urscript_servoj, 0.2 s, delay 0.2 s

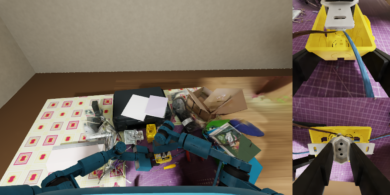R joints 136 -103 21 47 38 -80 -136, 462 -110 82, 1 0 -100, 21 -98 0, 22. L joints -109 -105 134 -37 -73 30 88, 450 -65 25, 15 -81 -57, -98 -19 2, 59. Torso joints 432. Base. Camera 60 1 933, 73 -1 -68, -1 -100 0
servoj([2.3774, -1.7954, 0.3698, 0.8180, 0.6647, -1.3983, -2.3786]) # right
rq_move(176) # right
servoj([-1.8980, -1.8380, 2.3350, -0.6390, -1.2794, 0.5249, 1.5428]) # left
rq_move(46) # left
set_torso([0.432])
set_base([0.000, 0.000, 0.0000])

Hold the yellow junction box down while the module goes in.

servoj([2.3847, -1.7879, 0.3135, 0.8060, 0.7101, -1.3618, -2.3724]) # right
rq_move(217) # right
rq_move(67) # left
set_base([0.000, 0.000, 0.0004])
